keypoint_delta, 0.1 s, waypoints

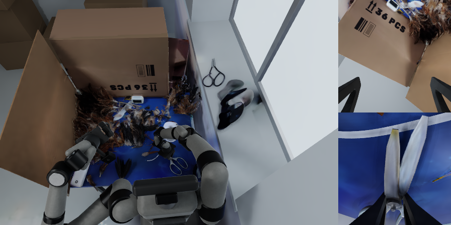R -14 1265 462, 20 96 -22, 63 5 78, 20. L -297 753 389, -5 61 79, -82 43 -39, 89. Camera 1282, -1 85 53, 100 1 0

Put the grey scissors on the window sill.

R502471496513499512488497481
